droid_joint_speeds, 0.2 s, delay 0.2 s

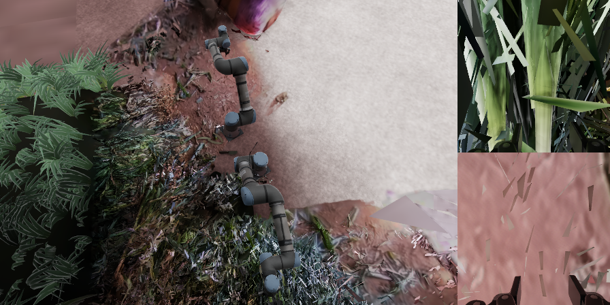R joints -197 -138 -57 -76 90 -164, -351 -933 152, 0 1 -100, 84 -54 0, 51. L joints -24 -138 -41 -75 92 -5, 466 967 295, 8 27 -96, 95 -32 -1, 51. Camera 555 643 1993, -20 -33 -92, -85 52 0

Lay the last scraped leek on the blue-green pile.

[0.00, 0.00, 0.00, 0.00, 0.00, 0.00, 0.42, -0.01, 0.33, -0.17, -0.16, 0.00, -0.01, 0.42]
